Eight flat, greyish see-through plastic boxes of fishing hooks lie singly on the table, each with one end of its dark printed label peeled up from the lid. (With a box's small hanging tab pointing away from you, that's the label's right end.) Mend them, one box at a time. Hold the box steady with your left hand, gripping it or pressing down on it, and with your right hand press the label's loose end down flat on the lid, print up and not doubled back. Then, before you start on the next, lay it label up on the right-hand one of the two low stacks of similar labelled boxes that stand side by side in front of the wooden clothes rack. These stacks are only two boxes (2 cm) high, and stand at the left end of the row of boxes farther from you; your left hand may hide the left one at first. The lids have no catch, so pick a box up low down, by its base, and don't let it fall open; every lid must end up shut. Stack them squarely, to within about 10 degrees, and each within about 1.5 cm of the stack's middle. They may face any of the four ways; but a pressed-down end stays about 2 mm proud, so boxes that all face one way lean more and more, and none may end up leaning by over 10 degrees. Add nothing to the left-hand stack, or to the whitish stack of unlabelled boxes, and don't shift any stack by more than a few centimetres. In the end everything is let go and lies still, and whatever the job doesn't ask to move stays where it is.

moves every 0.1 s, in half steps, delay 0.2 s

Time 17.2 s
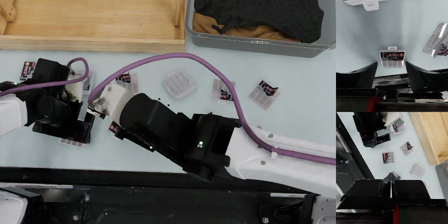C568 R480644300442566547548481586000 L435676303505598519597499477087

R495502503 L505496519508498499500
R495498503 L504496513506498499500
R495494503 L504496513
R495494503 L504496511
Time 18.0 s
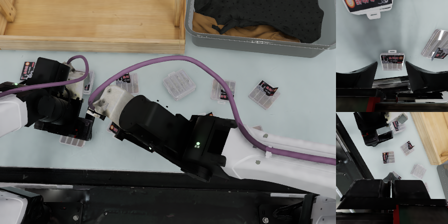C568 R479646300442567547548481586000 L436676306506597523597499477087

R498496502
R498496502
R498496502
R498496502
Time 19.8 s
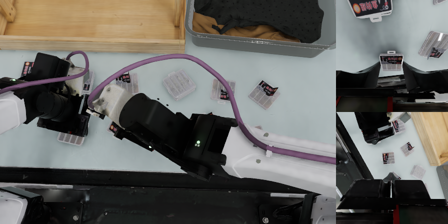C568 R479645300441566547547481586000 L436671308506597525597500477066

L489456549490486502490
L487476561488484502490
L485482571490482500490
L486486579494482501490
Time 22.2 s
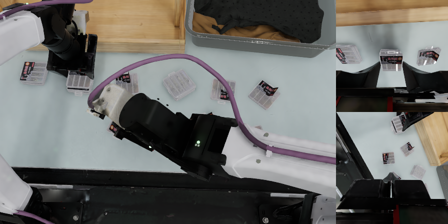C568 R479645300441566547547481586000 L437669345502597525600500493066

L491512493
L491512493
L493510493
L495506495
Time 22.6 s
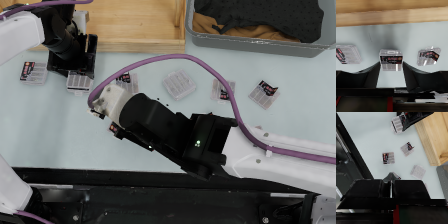C568 R479645300441566547547481586000 L437669344501597525600500493066

L496502497
hold
hold
hold
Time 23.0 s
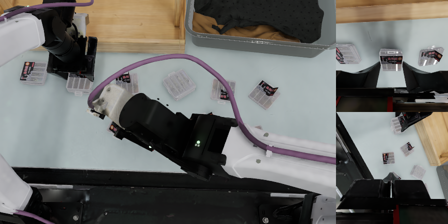C568 R479645300441566547547481586000 L436670344501597524600500493066

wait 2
R491476517496498501500 L498502500500502500504
R483452532490496502500 L498504500
R483452530490496502500 L500504500500502500490
R481474548484496502500 L500502500500500500514
R484508550474494496500 L502502500500502500505
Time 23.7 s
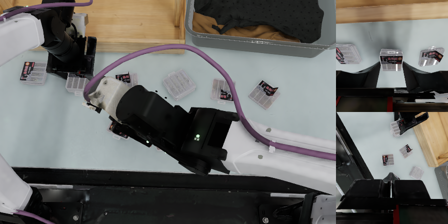C568 R476637305439564547549483586000 L436671344501597524600500493066

R478526563466492495500
R475526573464492499500
R472526567463490503500 L500498500498500500511
R469528560463488505500 L500494500500500500511
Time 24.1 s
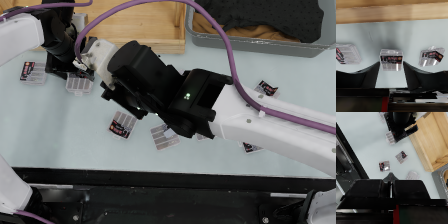C568 R473635314439567543550490586000 L436671344501597525600500493072

R473534546465488503500 L502464502502500498511
R476536537467488503500 L501434504504500499500
R481538530467490503500 L503406509509500497500
R487528516473490502500 L502406512510500498500
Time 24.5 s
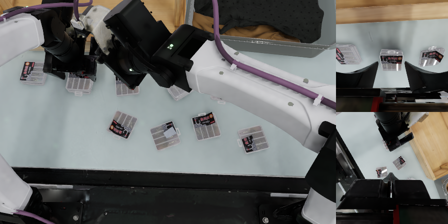C568 R468638328437571532549504587000 L436670343501597523600501493084

R484536526471492504500 L514418490520498491460
R482544536467494505500 L523438465527494484460
R477560547463496507500 L537454441536492477460
R482578550459496506500 L550458439545488470460
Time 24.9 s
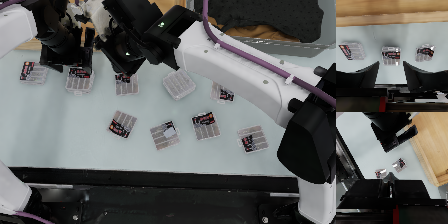C568 R465641333436572525548512587000 L436662344502596528600500493060

R489590535455496505500 L568462464553486470460
R489590523454496507500 L581464488559484468475
R488588510462494508500 L593472516562482467500
R487586504468494511500 L595478530562478467500
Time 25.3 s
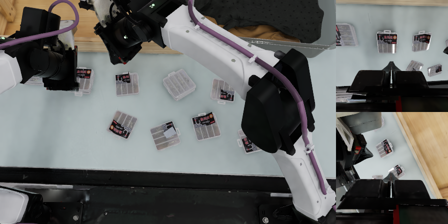C568 R461653345434574514548527584000 L441660330510589545600491497000

R495576493474496508500 L590488546559476468500
R498558490481496507500 L581490555555476470500
R501542490487498506500 L564486558549478473500
R503534490489498506500 L550486558544480476500
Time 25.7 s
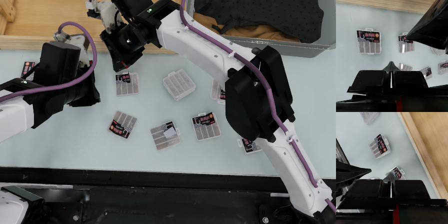C568 R461664345433574506547536581000 L454665328516576563598480499000

R503532490489498504500 L541490551538482477500
R503520492489498504500 L534492540533486481500
R501514496491498507500 L533490535531488482500
R501514494491498505500 L527482532527490484500
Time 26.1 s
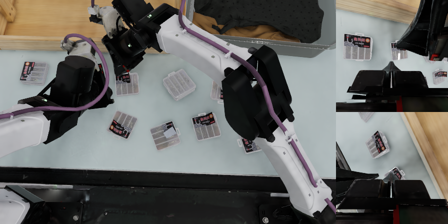C568 R461667345433574505547536580000 L459668332516567572597474502000

R501516494491498505500 L522484528522492487500
R503518494493498503500 L517486523518494491500
R503520494494498501500 L513492518513496492500
R503520494494498501500 L512494512511498494500
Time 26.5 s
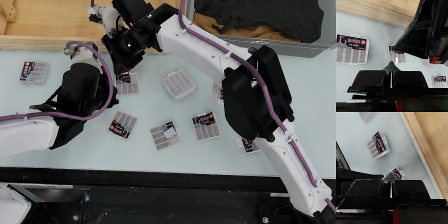C568 R460667345433574505547536581000 L461669335517560578595470503000

R503520492494498501500 L513492510509500493500
R503520492494498501500 L515492508509502495500
R503520492494498501500 L513490508507500495500
R503518492494498501500 L513490506507500495500
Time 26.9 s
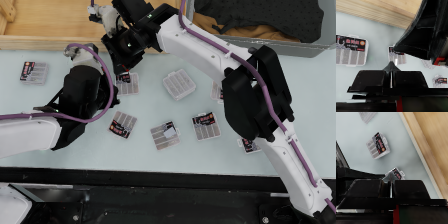C568 R460667345433574506546536581000 L461670336517558579595469503000

R503514494494498501500 L511488506505500495500
R501510496 L511488506505500495500
R502508498 L512488504505500497500
R502506500 L512488504505502497500
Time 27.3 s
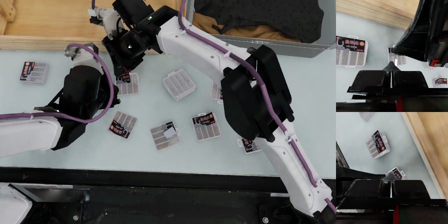C568 R460668344433574504546538581000 L461671336517558580595469502000

L512490504505500497500
L509490505505500497500
L505492505
L501494504
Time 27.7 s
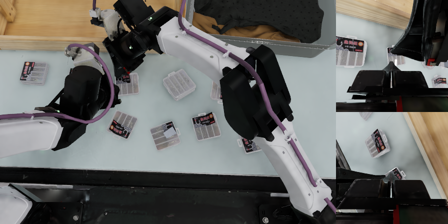C568 R461669344432574503545539580000 L462670336518557580595468502000

L500496502
hold
hold
R500496500 L502508502
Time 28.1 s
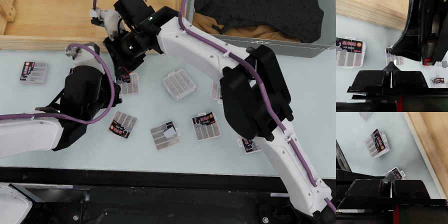C568 R461669344432574503545539580000 L463670336518556581594467501000

R502492502502500500500 L506518501502500500500
R501488504504500503500 L503526494
R499484504 L496534485498500502500
R499484504 L487532478493500503500
R499484504503500505500 L485532476491500507500
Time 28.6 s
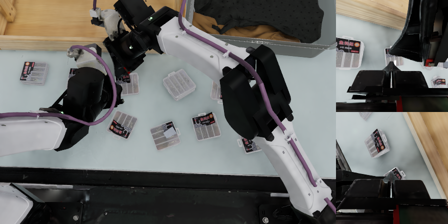C568 R461669344432574503545539580000 L464671337519555581594467501000

R508462511509500507500 L484538471487500508500
R519438519512498512500 L481546467484500512500
R527434520512498512500 L479554463480502513500
R527420522514496512500 L476560458478502515500
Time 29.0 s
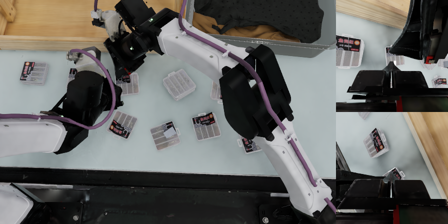C568 R462672344433574502546540579000 L463672336519554582594466501000

R525418522516496513500 L478556460478502513500
R522430515515496510500 L479552463480502513500
R519464507511496508500 L478556460478502513500
R516488504507496505500 L478560460478502515500
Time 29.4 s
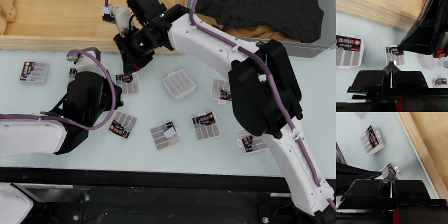C568 R467669347431573504546540580000 L463672336519554582594466501000

R516506502506496501500 L478556460478502513500
R516514500503498496500 L479552463480502513500
R519524497501498492500 L481548467480502511500
R521538495500500488500 L482542469482502509500
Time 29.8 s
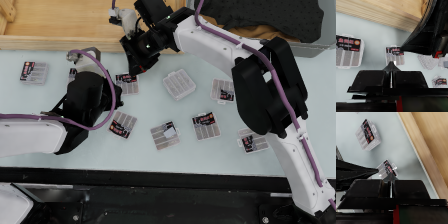C568 R470672347431573503546540579000 L463672336519554582594466501000

R508508499503498494500 L486534474487502508500
R499480504506498503500 L487528478489500506500
R495434507509496505500 L498488500495500503500
R488388510513496510500 L509448520502500498500
R504370513513496510500 L508436517
R520358515513496510500 L508428517
